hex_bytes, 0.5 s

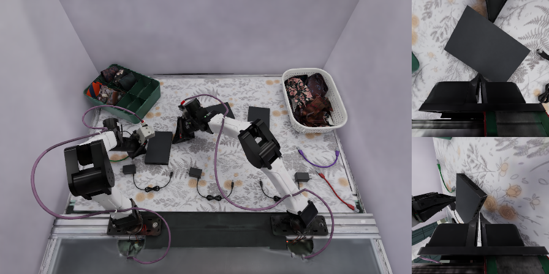R -158 929 548, -76 64 9, 63 72 28, 0. L -285 932 499, 56 75 36, 51 3 -86, 0. Camera 950, -2 85 52, 100 2 0

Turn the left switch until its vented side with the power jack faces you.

94B80F886890856760FFF89397885C8AD7BB8BBFFF
